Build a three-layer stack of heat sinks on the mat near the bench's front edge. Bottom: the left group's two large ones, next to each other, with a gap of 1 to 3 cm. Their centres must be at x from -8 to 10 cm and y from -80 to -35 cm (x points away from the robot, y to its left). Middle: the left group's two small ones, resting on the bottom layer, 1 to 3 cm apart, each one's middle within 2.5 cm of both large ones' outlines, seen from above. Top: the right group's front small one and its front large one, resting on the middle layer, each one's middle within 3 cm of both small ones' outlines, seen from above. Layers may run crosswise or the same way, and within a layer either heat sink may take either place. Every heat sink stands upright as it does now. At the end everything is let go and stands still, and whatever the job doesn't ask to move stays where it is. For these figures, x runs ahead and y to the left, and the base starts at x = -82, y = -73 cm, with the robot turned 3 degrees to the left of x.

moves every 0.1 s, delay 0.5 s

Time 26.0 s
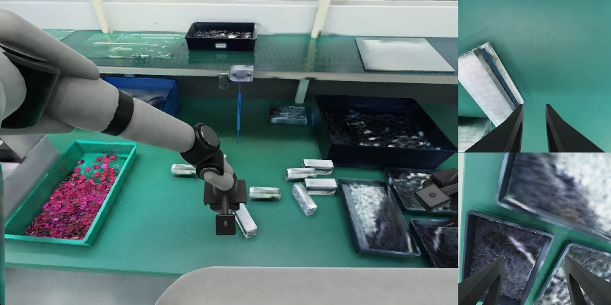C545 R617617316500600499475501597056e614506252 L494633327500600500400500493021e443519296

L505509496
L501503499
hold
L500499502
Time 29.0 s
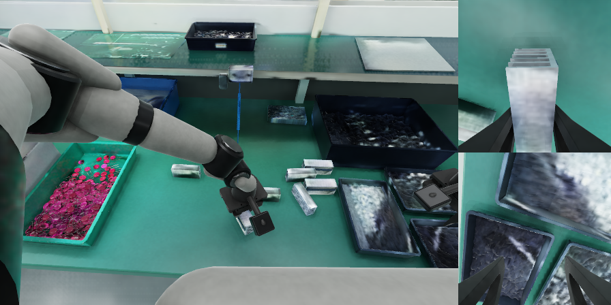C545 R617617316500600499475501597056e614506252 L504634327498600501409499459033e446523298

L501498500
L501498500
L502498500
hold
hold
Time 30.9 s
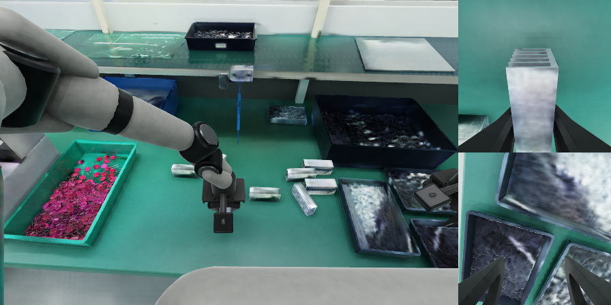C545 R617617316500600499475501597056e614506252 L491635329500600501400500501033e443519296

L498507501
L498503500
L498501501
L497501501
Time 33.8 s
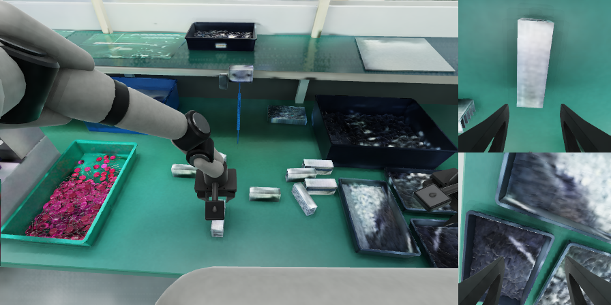C545 R617617316500600499475501597056e614506252 L487631338499600502400499494051e444518296

L498499540499473499500
L498500540499474499500
L499501541498475499500
L500501538498480499500
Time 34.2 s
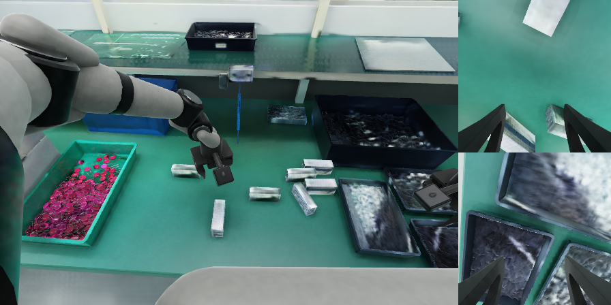C545 R617617316500600499475501597056e614506252 L483628357498600502409499458054e447523299

L502503533499485499500e541521514
L505510517498493499500e532518510
L507518502497498499500
L505516496
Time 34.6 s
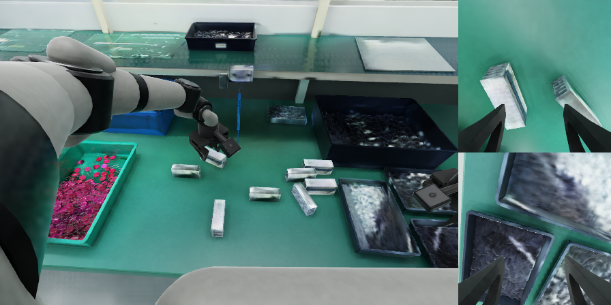C545 R617617316500600499475501597056e614506252 L480627376498600502433500426054e454530304

L503507496
L501501497
L501497500
L501497500
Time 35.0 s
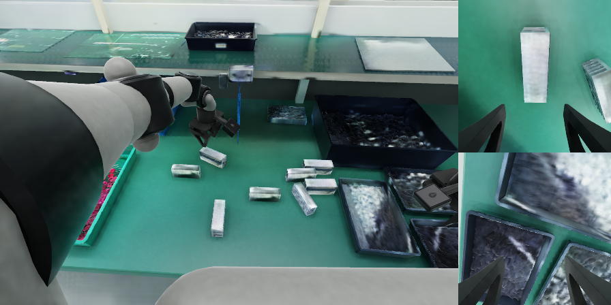C545 R617617316500600499475501597056e614506252 L479628389499600502449501414054e466537308

L500498500
L501498500
hold
hold
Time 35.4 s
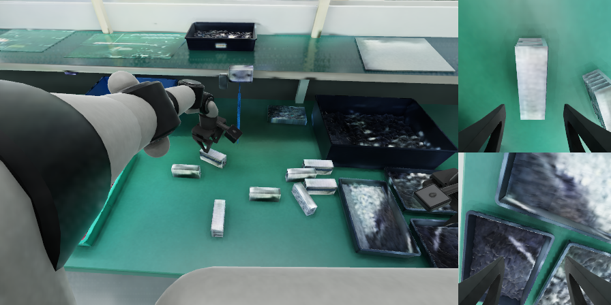C545 R617617316500600499475501597056e614506252 L480632388499600500449499414054e467540309

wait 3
L500512500
L499524500
L499533496
L498534492
L500524494
L504516497
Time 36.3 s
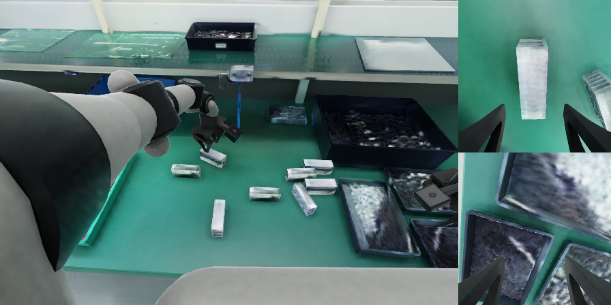C545 R617617316500600499475501597056e614506252 L480631388499600500449500414054e467541309

L505507500500500500465
L504503499500500500465
L502500500500500500479
L500500500500500500487
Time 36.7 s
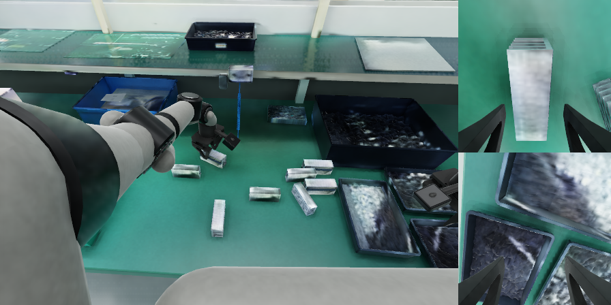C545 R617617316500600499475501597056e614506252 L478642388499600499450499414054e464552308

L500500500501500500487
L501500501501500501487
L500489501
L499477500
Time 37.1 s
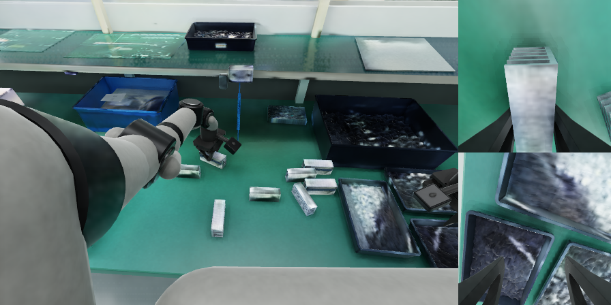C545 R617617316500600499475501597056e614506252 L480644387499600499449499414033e464556307

L496465504
L492457509503498501490
L491472508e488483499
L492489505e489498498
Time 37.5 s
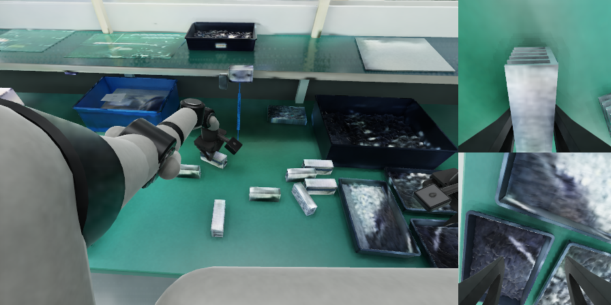C545 R617617316500600499475501597056e614506252 L481644387499600499449499414033e464554307

L493502498
L495506495
L495503498
L495501499
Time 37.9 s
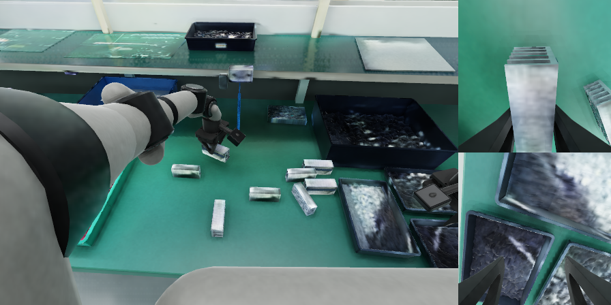C545 R617617316500600499475501597056e614506252 L482633387500600499448499414033e464544308

L497501499
hold
hold
L499494491500503500490
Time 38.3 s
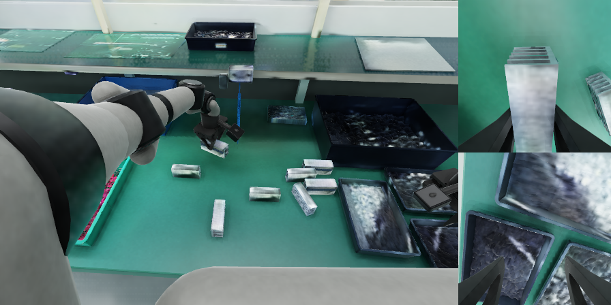C545 R617617316500600499475501597056e614506252 L481631388500600501449500414033e462543308

L498489482500506500490
L495487473501513499490
L491489467502518499490
L489496459501523500490
L490497459500525500490
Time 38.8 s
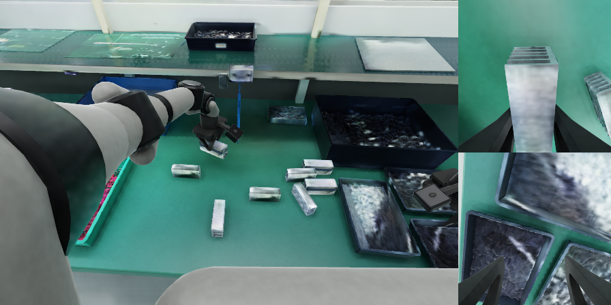C545 R617617316500600499475501597056e614506252 L481632387499600499448499414033e460542307

L493497460500526500490
L494493464502527499490
L495494463502528499490
L494496461501527500490
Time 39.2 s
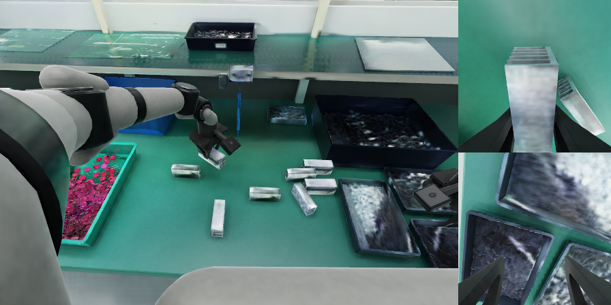C545 R617617316500600499475501597056e614506252 L480630374499600500431499428033e447536302

L495496459501526500490
L496496458501525500490
L496502461500520500490
L496508465500516499490e486498487
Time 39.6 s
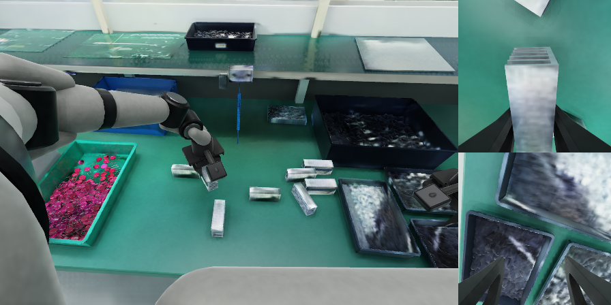C545 R617617316500600499475501597056e614506252 L477630356499600500408499460033e437529296

L498518479500509499490e492510495
L500527490
L501525497
L504519499
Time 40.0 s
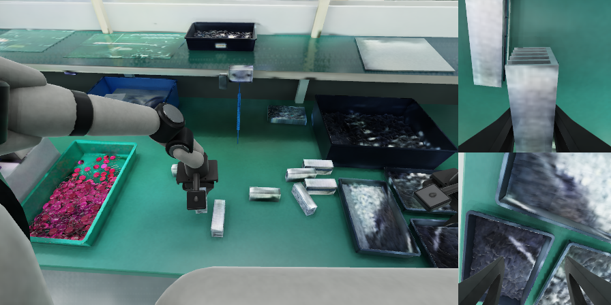C545 R617617316500600499475501597056e614506252 L475631338498600501400498495033e432524291

L503514500
L503511501
L503505501
L503501501
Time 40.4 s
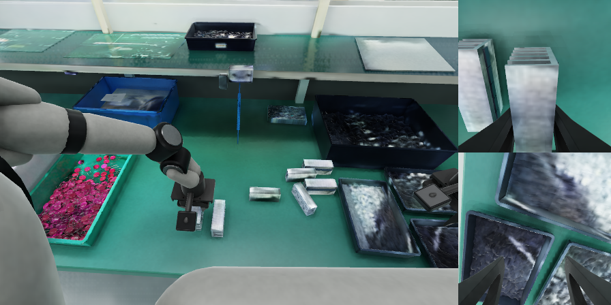C545 R617617316500600499475501597056e614506252 L474638331498600501400498506033e429527289

L502499502
L502499502
hold
hold
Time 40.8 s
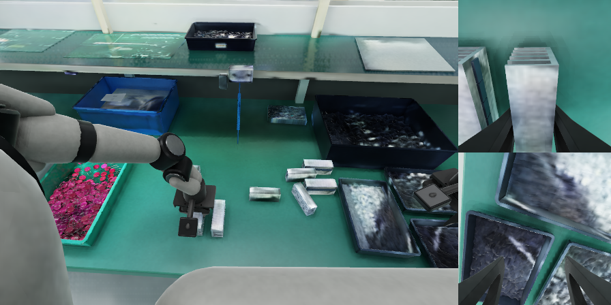C545 R617617316500600499475501597056e614506252 L474644330498600501400498506033e430531290

hold
hold
hold
L500499500500500500514
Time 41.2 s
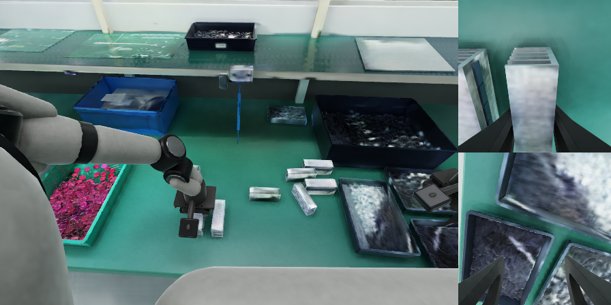C545 R617617316500600499475501597056e614506252 L474644330499600501400499507033e430531290

L500499500500500500512
L500499500500500500509
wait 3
L500485500
L500471500
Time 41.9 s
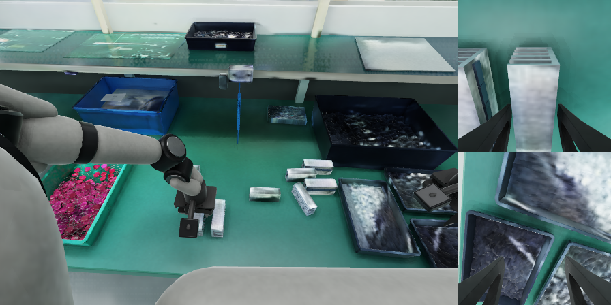C545 R617617316500600499475501597056e614506252 L474644330499600501400499507043e430531290

L496465509500494500500
L491469517501489501500
L487478525501479501500
L485486531500470500500
L483492533500465500500
L485495528499465501500
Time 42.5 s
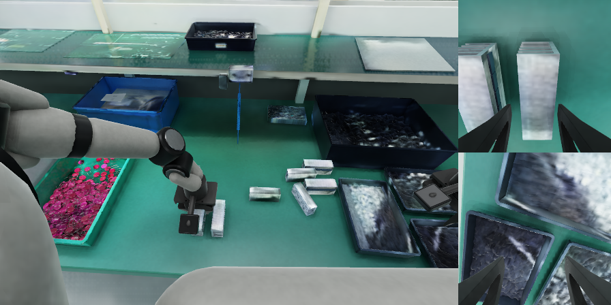C545 R617617316500600499475501597056e614506252 L475638331500600501400500506043e429528289

L487499522498465500500
L488498524499465500500
L488498525499465500500
L489499525499465500500
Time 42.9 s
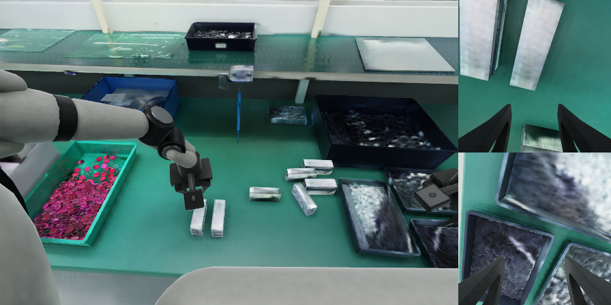C545 R617617316500600499475501597056e614506252 L471629342499600502404500473043e428524288

L490500525499465499500
L491501525499466499500
L491501526499471499500
L492501526498475499500e511518512
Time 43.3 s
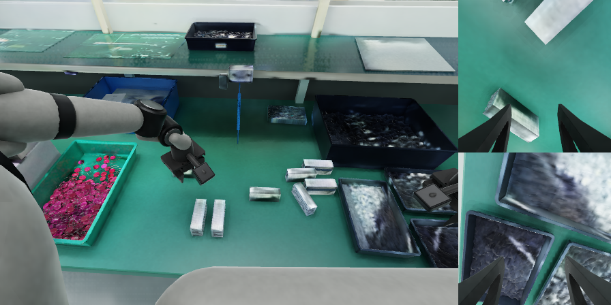C545 R617617316500600499475501597056e614506252 L465628353498600501430500429043e428526289

L495507517498484499500e509517509
L499516505499493500500
L501514498
L501506498
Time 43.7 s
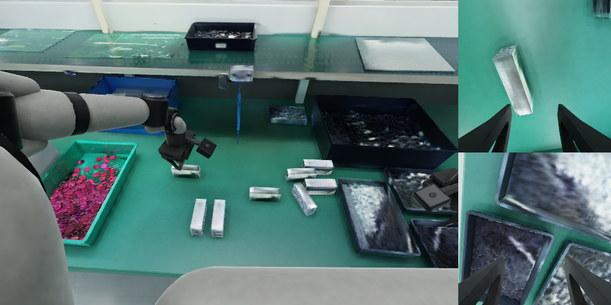C545 R617617316500600499475501597056e614506252 L459627366498600502473501404043e431530292

L499500500
L499498501
L499498501
L499498501
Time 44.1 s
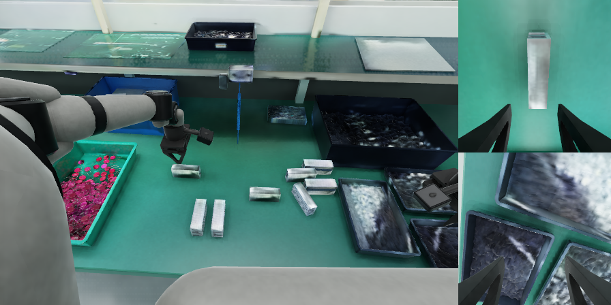C545 R617617316500600499475501597056e614506252 L457630372499600500493500400043e434536296

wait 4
L502512500
L504525500499502500500
L506530498
L506529495
L504519498
L503514499
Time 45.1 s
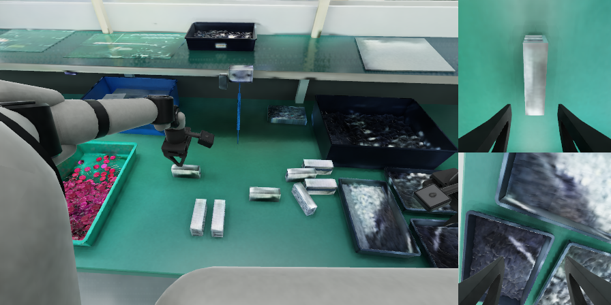C545 R617617316500600499475501597056e614506252 L457631372499600500493500400043e435538296

L503507500501500499467
L503502501501500499467
L503500500500500499481
L503500499500500499488
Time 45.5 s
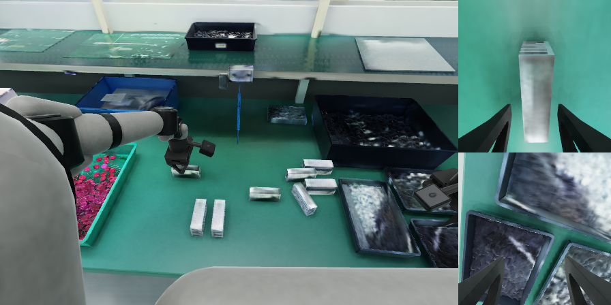C545 R617617316500600499475501597056e614506252 L457642371498600499492498400043e438543298

L503500499500500499488
L502500499500500499488
L502489500
L502478500
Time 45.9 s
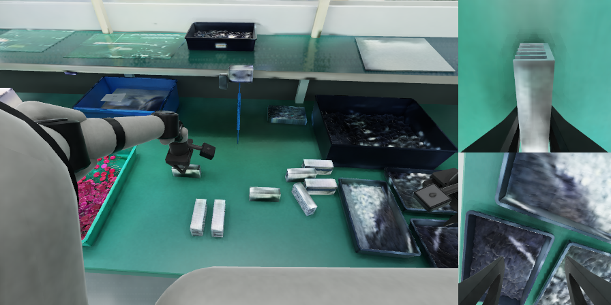C545 R617617316500600499475501597056e614506252 L457644372498600500492500400024e439545298

L500468500
L496462501
L496477500
L497492499
L499501496
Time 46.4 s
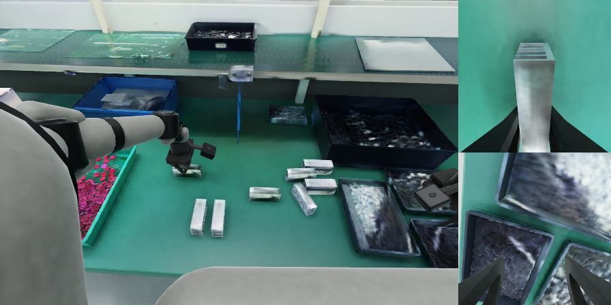C545 R617617316500600499475501597056e614506252 L458642372499600500492500400024e438544298

L499502495
L499501496
L499500498
hold
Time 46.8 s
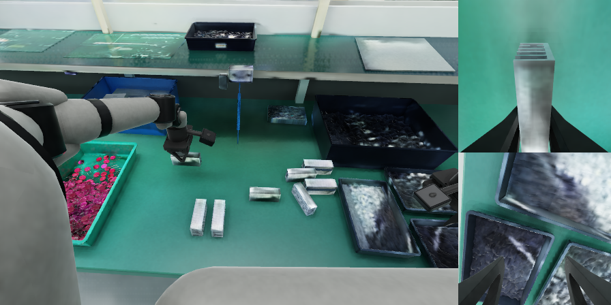C545 R617617316500600499475501597056e614506252 L458631374499600502491502400024e436537296

hold
L506495487
L512491476
L523490461
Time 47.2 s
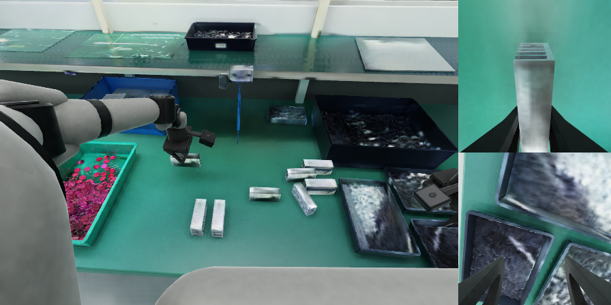C545 R617617316500600499475501597056e614506252 L458631373499600501492501400024e435537296

L527488454
L530492447501499500490
L528495447
L523495458
L519496468
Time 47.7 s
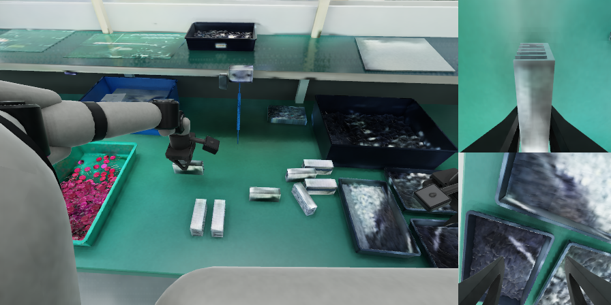C545 R617617316500600499475501597056e614506252 L462631363499600498492498400024e432535294

L510502484
L504509494
L501511500
L500512500
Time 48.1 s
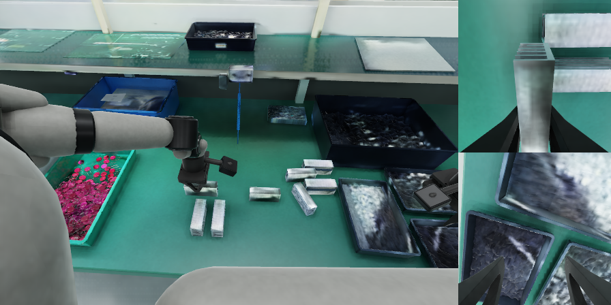C545 R617617316500600499475501597056e614506252 L475629341499600498493498400024e427530289

L501506502
L501501503
L501499504
L500499504
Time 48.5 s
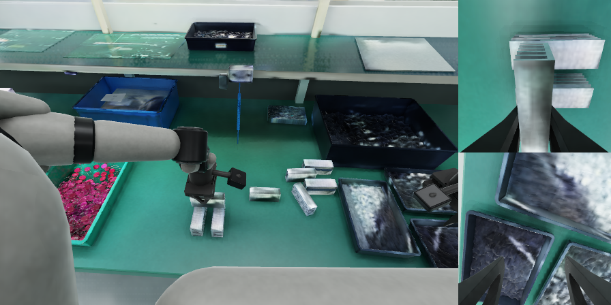C545 R617617316500600499475501597056e614506252 L479630334499600499493499400024e427531288

L501499504
L500499504
L500500503
L500500502
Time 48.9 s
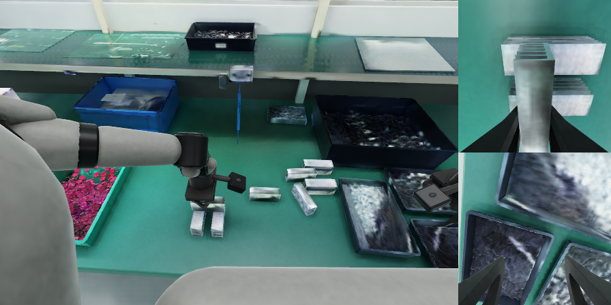C545 R617617316500600499475501597056e614506252 L479633333499600499494499400024e427533288

hold
hold
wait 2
L500499501500500500514
L500499501500500500512
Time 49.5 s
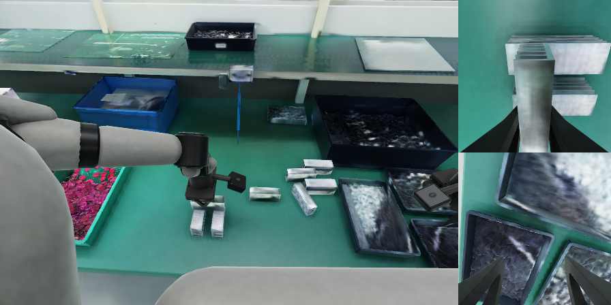C545 R617617316500600499475501597056e614506252 L479633334499600500493500400024e427533288

L500499500500500500510
hold
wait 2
L500485500
L500471500
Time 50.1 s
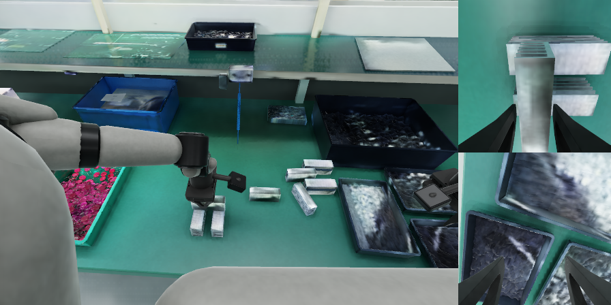C545 R617617316500600499475501597056e614506252 L479633334499600500493500400034e427533288

L510469504
L518477507
L543488512499499499511
L562495516499499499511
L573500520499499498507
L574504515
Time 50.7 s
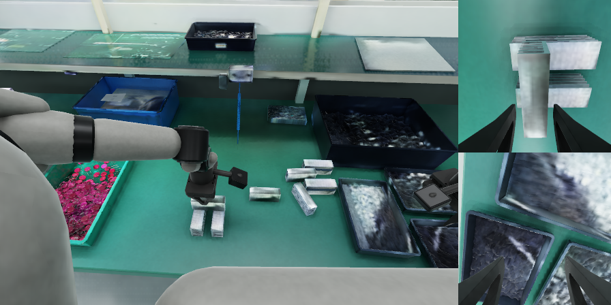C545 R617617316500600499475501597056e614506252 L479629334499600500492500400035e427530288

L566508514498499499500
L560510513
L538516507
L519520501
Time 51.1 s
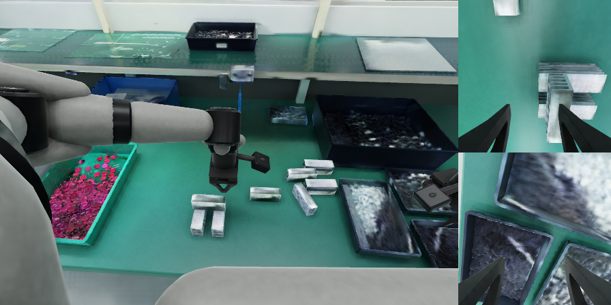C545 R617617316500600499475501597056e614506252 L496622342498600502495502400045e438532296

L504514499
L499505500
hold
hold
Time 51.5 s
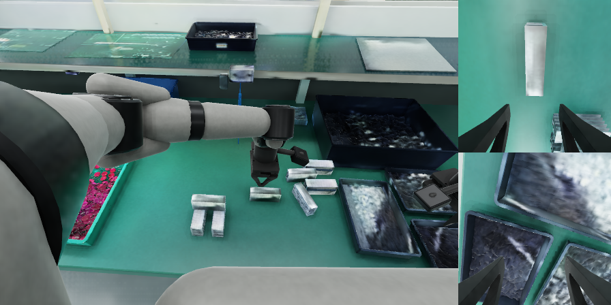C545 R617617316500600499475501597056e614506252 L520626348499600500497500400046e458540305

hold
L500512500501501500500
L500525499501502500500
L499531497
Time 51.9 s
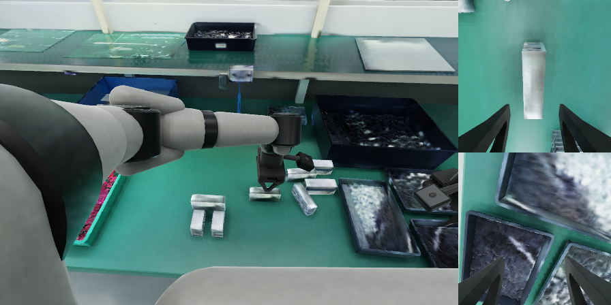C545 R617617316500600499475501597056e614506252 L523631348499600498497498400046e462545306

L500529494
L502519498
L502513498
L501507498499501500465
L501503498499501500465
L500501498500500500478
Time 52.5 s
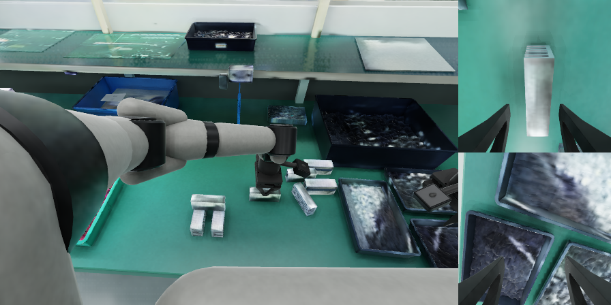C545 R617617316500600499475501597056e614506252 L522639349499600500496500400046e463549305

L500501499500500500486
L499501499500500500487
L500501499500500500487
L500490499
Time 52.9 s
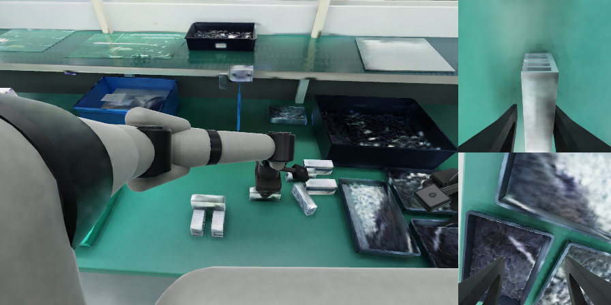C545 R617617316500600499475501597056e614506252 L523643349500600500495500400029e465552305

L500478499
L500468499
L498463502
L498477501
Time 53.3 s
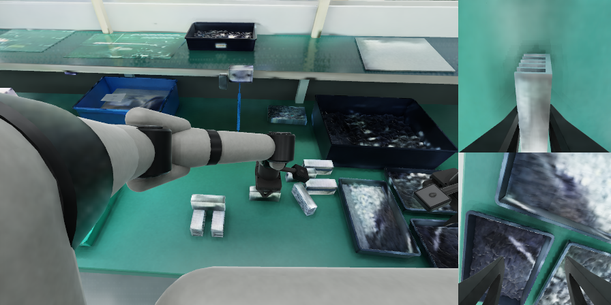C545 R617617316500600499475501597056e614506252 L523643348500600500495500400025e464551305

L499490501
L499497499
L499499498
L500498498
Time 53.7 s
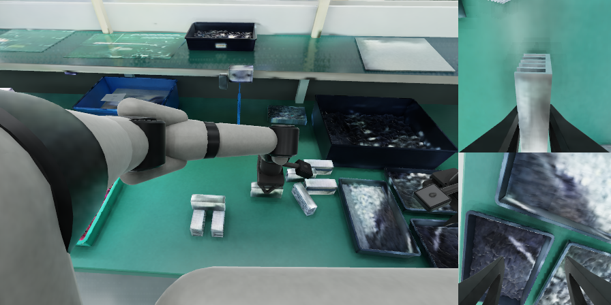C545 R617617316500600499475501597056e614506252 L524637348500600501494501400025e463548305

L500498498
L500498499
hold
hold
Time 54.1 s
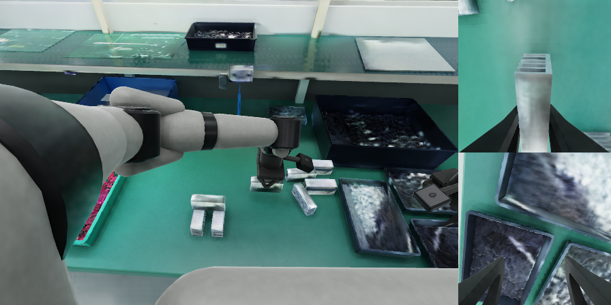C545 R617617316500600499475501597056e614506252 L523632349499600502494502400025e462545306

hold
L497487498
L494475496
L476466489
